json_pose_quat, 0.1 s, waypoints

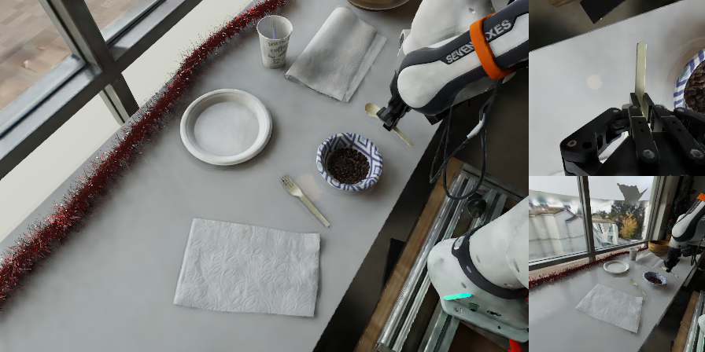R 275 -208 58, -2 1 -100, 32 95 0, 10. Camera 260 346 735, 25 -37 -90, -84 -55 0
{"arm": {"position": [0.275, -0.208, 0.058], "rotation": [0.012, -0.161, -0.987, -0.003], "gripper": 0.010}}

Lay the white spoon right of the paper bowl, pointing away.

{"arm": {"position": [0.267, -0.217, 0.033], "rotation": [0.000, -0.149, -0.989, 0.002], "gripper": 0.000}}
